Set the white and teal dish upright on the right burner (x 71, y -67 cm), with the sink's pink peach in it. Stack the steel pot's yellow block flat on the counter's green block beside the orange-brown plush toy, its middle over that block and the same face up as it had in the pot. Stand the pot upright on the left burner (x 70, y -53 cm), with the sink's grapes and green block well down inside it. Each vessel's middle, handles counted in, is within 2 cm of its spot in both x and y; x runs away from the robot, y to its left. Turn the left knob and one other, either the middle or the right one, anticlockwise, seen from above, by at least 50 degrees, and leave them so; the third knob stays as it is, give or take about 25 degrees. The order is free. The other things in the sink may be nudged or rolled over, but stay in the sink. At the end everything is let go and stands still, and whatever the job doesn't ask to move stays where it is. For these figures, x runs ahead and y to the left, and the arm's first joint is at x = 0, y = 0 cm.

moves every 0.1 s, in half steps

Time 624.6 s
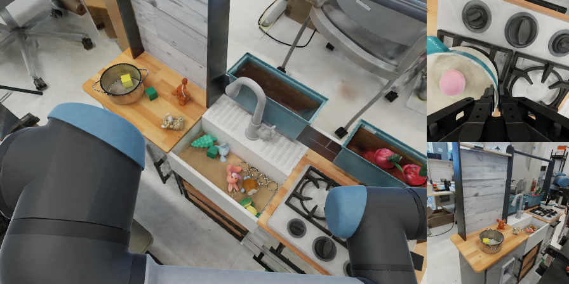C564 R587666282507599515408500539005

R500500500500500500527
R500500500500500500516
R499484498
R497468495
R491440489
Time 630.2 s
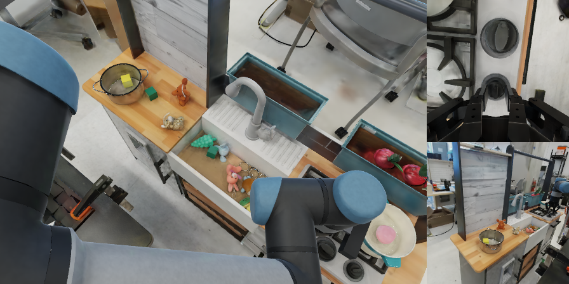C564 R554677279500600500444500417026

R499506503
hold
hold
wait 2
R500500500500500500486
R500500500500500500486
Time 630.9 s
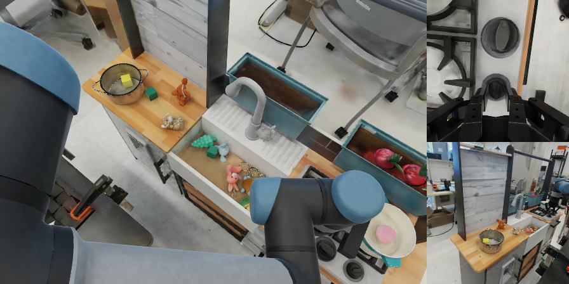C564 R554678280500600500444500417019

R500500500500488500487
R500500500500476500500
R500500500500446500500
R500500500500426500500
R500500500500410500500
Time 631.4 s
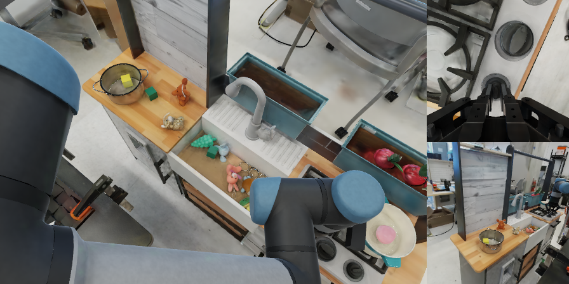C564 R554678280500600500476500403012

R500500500500408500500
R500500500500406500500
R500500500500404500500
R500500500500408500500
R500500500500410500500
